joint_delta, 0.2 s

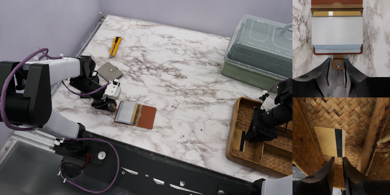R joints -4 91 54 -54 -11 0, 221 -284 41, 0 21 -98, -7 -98 -21, 13. L joints 11 80 38 -56 48 101, 190 244 39, 5 -74 -67, -100 -7 0, 20. Camera -119 0 714, 49 16 -85, 30 -95 -1

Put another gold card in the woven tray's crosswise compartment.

R488484554422500488499 L500500500500500500492
